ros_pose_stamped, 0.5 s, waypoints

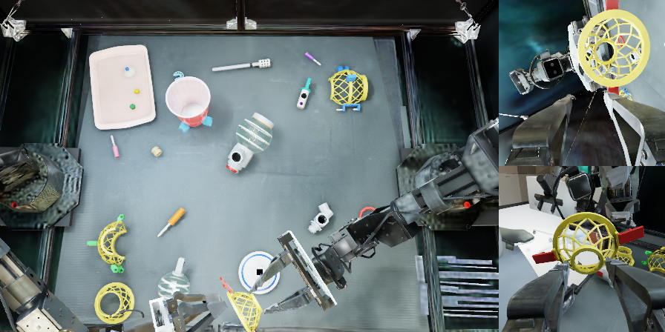R -242 -44 177, -54 84 0, 84 53 11, 36. L -246 33 231, 24 -94 -25, 22 30 -93, 28. Camera -207 -15 934, 27 -1 -96, 0 -100 1
right_pose: {position: {x: -0.2420, y: -0.0443, z: 0.1774}, orientation: {x: -0.304, y: -0.639, z: -0.374, w: 0.599}}
right_gripper: {position: 0.0355}
left_pose: {position: {x: -0.2461, y: 0.0330, z: 0.2311}, orientation: {x: 0.016, y: 0.790, z: -0.590, w: 0.164}}
left_gripper: {position: 0.0283}

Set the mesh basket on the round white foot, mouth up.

right_pose: {position: {x: -0.2098, y: -0.0420, z: 0.1795}, orientation: {x: -0.213, y: -0.602, z: -0.494, w: 0.590}}
right_gripper: {position: 0.0000}
left_pose: {position: {x: -0.2458, y: 0.0337, z: 0.2311}, orientation: {x: 0.016, y: 0.790, z: -0.590, w: 0.164}}
left_gripper: {position: 0.0280}
